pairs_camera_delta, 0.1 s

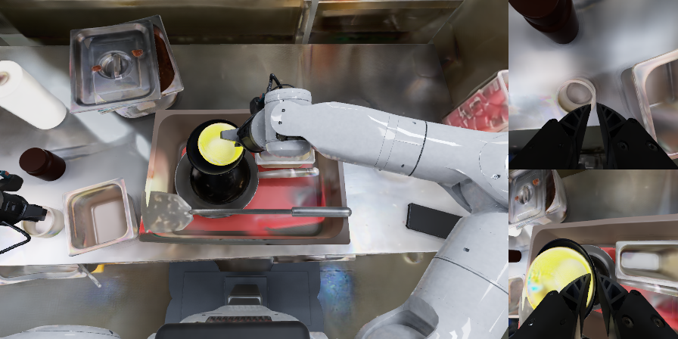R -28 -63 703, -33 3 94, 94 1 33, 9. L -565 126 745, -2 32 95, 100 4 1, 19. Camera 857, 2 -32 -95

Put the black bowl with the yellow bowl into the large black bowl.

R: position x=-12 y=+35 z=+13 rotation rx=-0.7 ry=-2.1 rz=+0.1 grip=-9 | L: position x=+0 y=+0 z=+0 rotation rx=+0.0 ry=-0.1 rz=+0.0 grip=+1
